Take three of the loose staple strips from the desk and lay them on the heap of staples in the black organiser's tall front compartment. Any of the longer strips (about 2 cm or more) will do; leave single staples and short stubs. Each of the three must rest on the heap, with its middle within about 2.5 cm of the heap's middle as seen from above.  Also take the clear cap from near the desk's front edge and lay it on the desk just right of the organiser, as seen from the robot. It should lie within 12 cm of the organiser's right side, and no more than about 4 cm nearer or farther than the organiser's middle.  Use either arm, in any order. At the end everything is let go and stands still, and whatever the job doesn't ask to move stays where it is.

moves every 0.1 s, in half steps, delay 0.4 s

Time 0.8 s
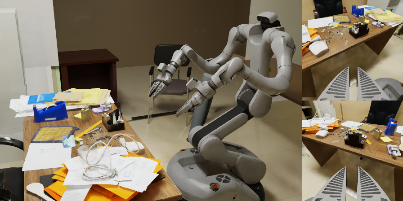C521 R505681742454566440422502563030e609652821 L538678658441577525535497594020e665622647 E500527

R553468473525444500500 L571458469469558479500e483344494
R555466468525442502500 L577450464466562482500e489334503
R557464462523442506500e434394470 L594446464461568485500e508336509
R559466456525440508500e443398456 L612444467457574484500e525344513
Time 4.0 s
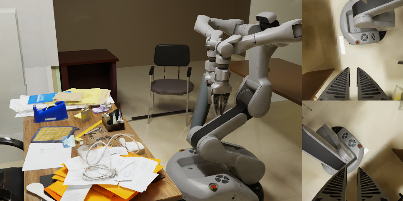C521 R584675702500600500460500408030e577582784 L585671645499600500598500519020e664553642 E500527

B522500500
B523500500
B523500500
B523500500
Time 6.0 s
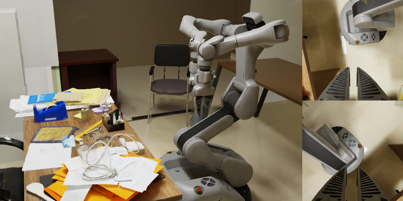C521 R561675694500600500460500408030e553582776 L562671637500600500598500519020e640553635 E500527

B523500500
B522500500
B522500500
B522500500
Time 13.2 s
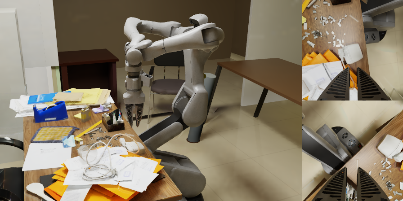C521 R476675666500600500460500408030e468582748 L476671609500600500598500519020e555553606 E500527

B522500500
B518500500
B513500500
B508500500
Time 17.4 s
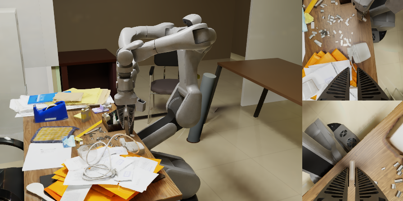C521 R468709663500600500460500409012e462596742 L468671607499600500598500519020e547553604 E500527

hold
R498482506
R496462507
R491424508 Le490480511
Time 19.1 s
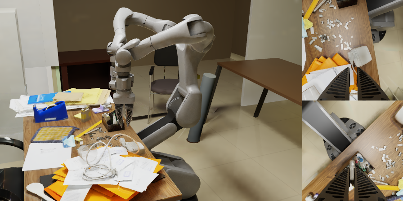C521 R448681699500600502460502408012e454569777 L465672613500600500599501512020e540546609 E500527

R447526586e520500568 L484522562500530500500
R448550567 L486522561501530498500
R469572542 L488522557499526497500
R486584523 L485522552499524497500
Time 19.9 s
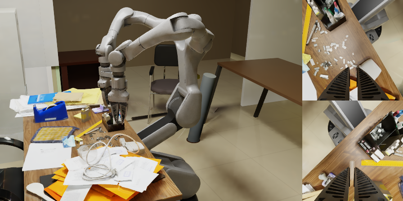C521 R429694730500600501459501409012e458573802 L457679636500600500597500475020e526545617 E500527

R499530502 L497510516
R500520500 L499508510500502500500
R499510497 L499504504
R499504497 L502504501e494490513
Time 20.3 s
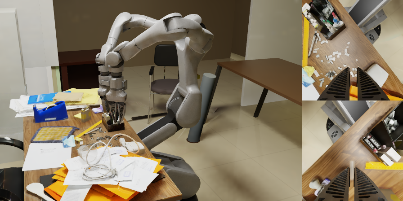C521 R428706732500600501459501409012e457579801 L454681644500600500594500466020e521546620 E500527

L503504497
L502500494
L499500496
L501502496
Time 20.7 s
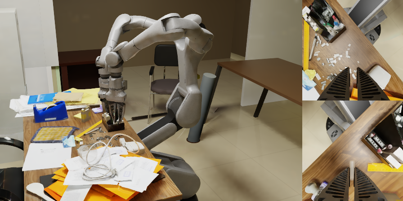C521 R428708733500600501459501409012e457581801 L454682646500600500594500465020e519546621 E500527

hold
hold
hold
hold
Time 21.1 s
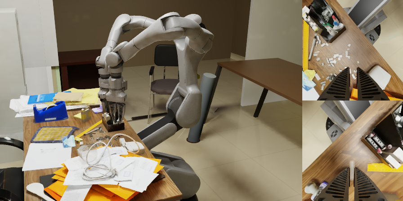C521 R428708732500600501460501409012e457581801 L454682645500600500594500465020e519545622 E500527

hold
R500500500500500500516 L496506511
R500500500500500500516 L492514525
R500500500500500500511 L487538540
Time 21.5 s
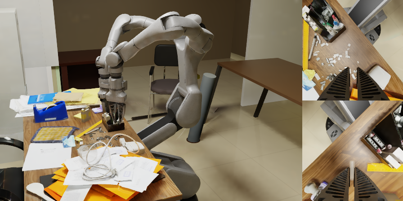C521 R428708732500600501460501409012e457581801 L454682645500600500594500465020e518545623 E500527

L484560547
R500478500 L491574539
R500458500 L497578528
R499420508 L499566516
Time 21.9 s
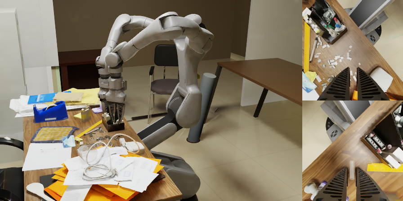C521 R428708732500600501460501409026e457580801 L452685650499600500594501465020e515547625 E500527

R498394514 L501556511
R491402552 L499538504
R488422587 L499526502
R487450590 L498512499
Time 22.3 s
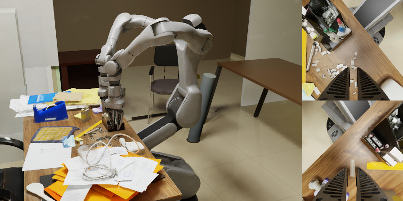C521 R428701733500600502460502408026e459577804 L450698656500600500594500465020e508553629 E500527

R488468574 L498504499
R493482553 L497502497
R496486532 L497502497e500508494
R499492516
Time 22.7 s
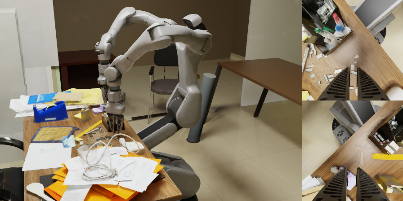C521 R427687747500600502460502408026e465571815 L451704657500600500594500465020e505557630 E500527

R500496506e504486501 L505502497
Re499486496
R497494497
R499496497
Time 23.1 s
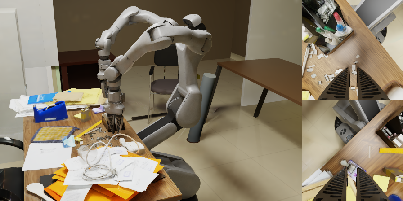C521 R425685755500600501460501409026e470571821 L450704657500600500594500465020e505558630 E500527

hold
hold
hold
hold
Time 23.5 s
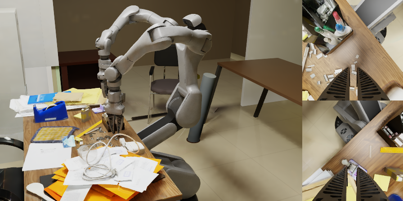C521 R425685756500600501460501408026e470570821 L450704657500600500594500466020e505558629 E500527

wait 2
L500508500
L500516500
L498520499
L496522499
L497520497
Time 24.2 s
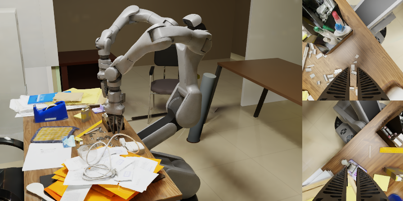C521 R426684755500600501460501408026e470570821 L451704657500600500594500465020e505559629 E500527

L497516497
L497512497
L497510497
L497506497
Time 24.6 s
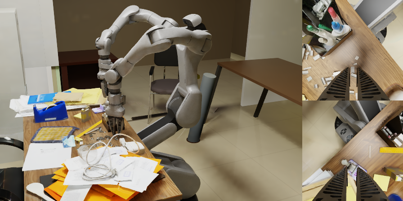C521 R426684755500600501460501408026e470570821 L451708657500600500594500465020e504561629 E500527

L499502497
hold
L497502497
hold
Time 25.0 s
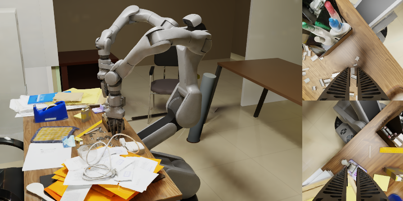C521 R426684755500600501460501408026e470570821 L451709657500600500594500465020e503562630 E500527

L498500499500498500490
L498500499500498500490
L500500500500500500495
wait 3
L502486501
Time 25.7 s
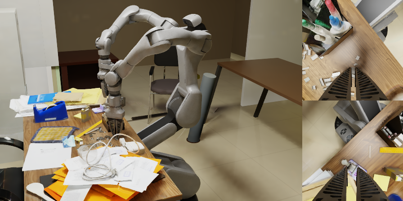C521 R426684755500600501460501408026e470570821 L450710657500600500594500466010e503562630 E500527

L502472501
L501446504
L497426508500504500500
L493400515501526503500
L495382522503544505500
L491394547504558508500e537450491
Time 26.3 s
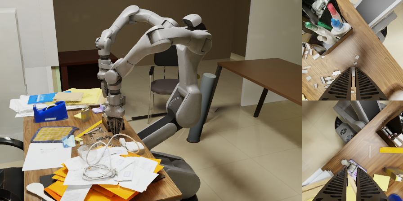C521 R426684755500600501460501408026e470570821 L451705657501600500594499466010e505558629 E500527

L488412574506564508500e520466504
L493458597505564504500
L492490607505566504500
L494510608505556504500
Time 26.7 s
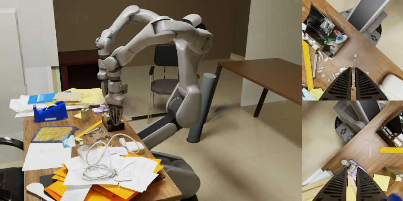C521 R426684755500600501460501408026e470570821 L449685662498600501582503443010e509549630 E500527

L498514602504546501500
L498512583502530501500
L498512569501516498500e471522530
L498508546500506500500e481518519
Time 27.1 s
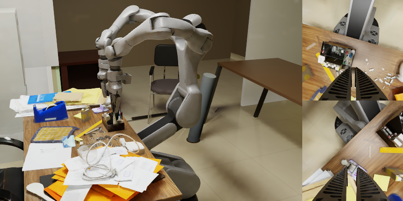C521 R426684755500600501460501408026e470570821 L447680682495600507550508414010e507547635 E500527

L499508527
L498502512
L498500506
hold
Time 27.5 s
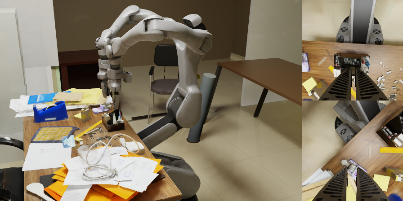C521 R426684755500600501460501408026e470570821 L447682696497600508538509408010e502550641 E500527

hold
L499508502
L499520504
L496540505
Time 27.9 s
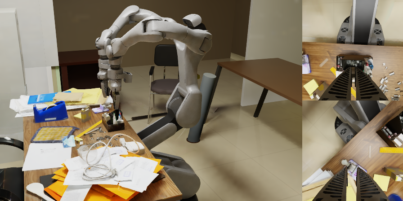C521 R426684755500600501460501408026e470570821 L446683697496600508538509408010e501551642 E500527

L497554503
L499556504
L499552504500502500500
L499542502
L499536502
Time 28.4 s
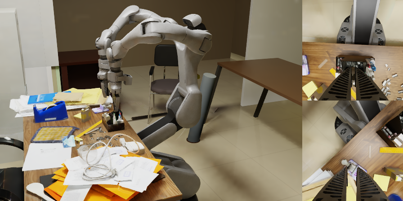C521 R426684755500600501460501408026e470570821 L446689698496600508538509408010e499554643 E500527

L497524501
L498516499
L498508499500500500506
L499504497500500500506
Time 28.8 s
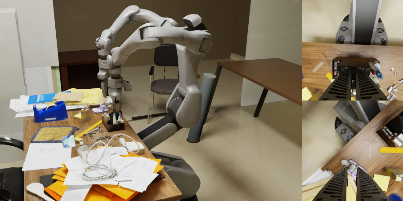C521 R426684755500600501460501408026e470570821 L446697699496600509537509408010e496559645 E500527

L499502497500500500505
hold
hold
hold
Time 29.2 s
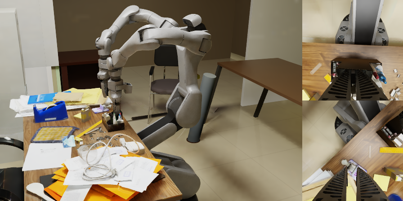C521 R426684755500600501460501408026e470570821 L446699699497600509537509408014e495561645 E500527

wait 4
L501478498
L501458496
L502420494
L504394489
L502408463497478501500
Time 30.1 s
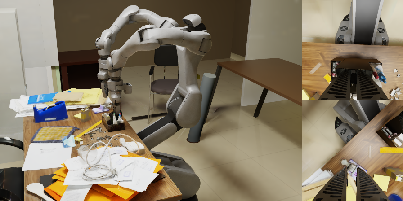C521 R426684755500600501460501408026e470570821 L446699699497600508537509408015e496559645 E500527

L503432440497454501500
L501466433496434499500
L499484439496426499500
L499496445496422499506
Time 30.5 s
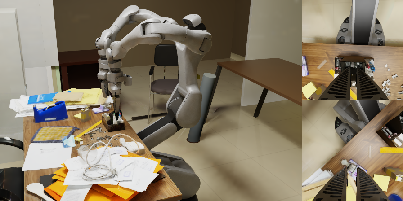C521 R426684755500600501460501408026e470570821 L447683696497600508542509410015e501552641 E500527

L500496449496422499506
L502498450496422499500e506508481
L500498454497424497500e502516480
L509504453497422495500
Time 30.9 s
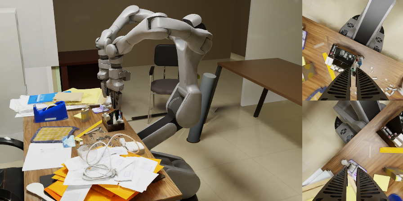C521 R426684755500600501460501408026e470570821 L448679684495600505580506440017e507547635 E500527

L507504454499422496500
L506504451499422496500
L507504447499422496500
L509510446499422496500
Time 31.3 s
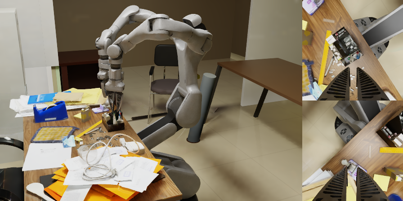C521 R426684755500600501460501408026e470570821 L448679676496600501599504490019e508548632 E500527

L512518443500422494500
L518542439501426492500
L514558439500430494500e495532490
L506576449499458497500
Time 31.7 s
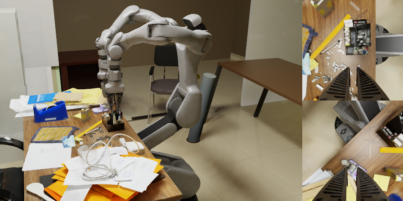C521 R426684755500600501460501408026e470570821 L447678667496600500590503543019e507554628 E500527

L501590460500482500500
L509584480
L507566485e489514509
L505544491e488494517
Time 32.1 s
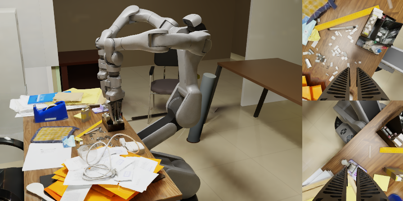C521 R426684755500600501460501408026e470570821 L449688656499600499564501577019e506562625 E500527

L489516501
L492502506
L501500504
hold
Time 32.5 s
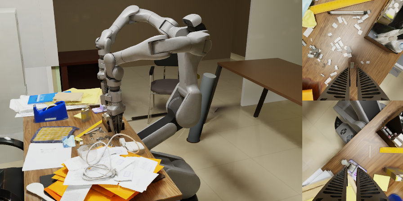C521 R426684755500600501460501408026e470570821 L451704651501600499562500578019e505568624 E500527

L501500504
hold
hold
hold
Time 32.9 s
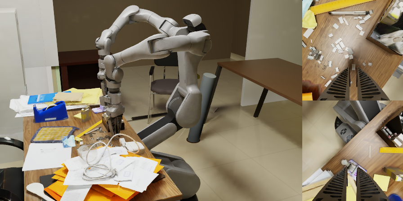C521 R426684755500600501460501408026e470570821 L450704652500600500562500578019e504567626 E500527

hold
L501504503
L501508503
L502510501
L501510498e490486518
L499510497e489482522
L486496504
L491498503
L498504499500502500500
L500506500
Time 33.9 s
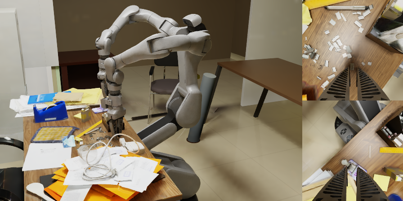C521 R426684755500600501460501408026e470570821 L451707652501600500562499578019e503567627 E500527

L499506497e493492515
L499510497e492492516
L491504501
L495504503
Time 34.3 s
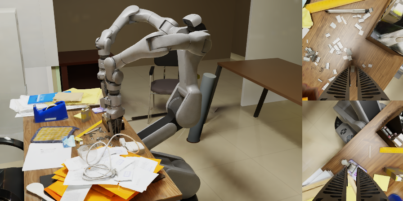C521 R426684755500600501460501408026e470570821 L450707652500600501563499578019e502566629 E500527

L498506499
L501504498
hold
hold
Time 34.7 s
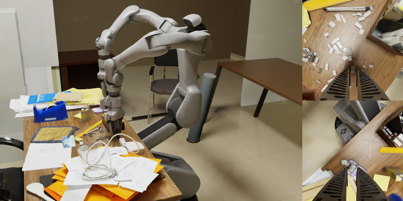C521 R426684755500600501460501408026e470570821 L450709652500600500563500577019e502565630 E500527

hold
L499500497500500500490
L499500497500500500490
L498500499500500500495
hold
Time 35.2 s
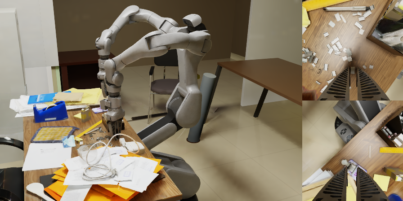C521 R426684755500600501460501408026e470570821 L450710652500600501563499578019e501566630 E500527

hold
hold
L500486500
L500472500
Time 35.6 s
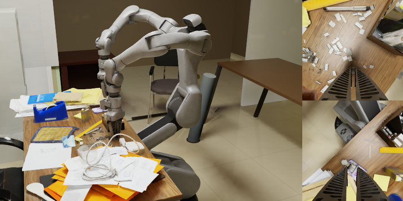C521 R426684755500600501460501408026e470570821 L450710652500600500563499578010e501565630 E500527

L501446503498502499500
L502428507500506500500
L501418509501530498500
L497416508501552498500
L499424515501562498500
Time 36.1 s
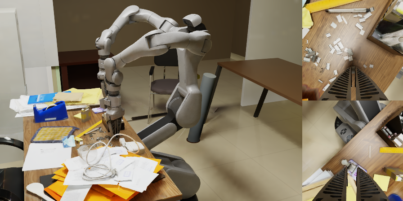C521 R426684755500600501460501408026e470570821 L450705652500600500563500577010e503562630 E500527

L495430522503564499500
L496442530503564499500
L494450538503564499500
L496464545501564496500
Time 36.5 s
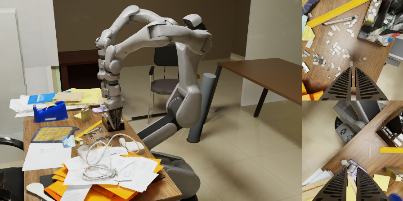C521 R426684755500600501460501408026e470570821 L450691653502600500584498555010e506552632 E500527

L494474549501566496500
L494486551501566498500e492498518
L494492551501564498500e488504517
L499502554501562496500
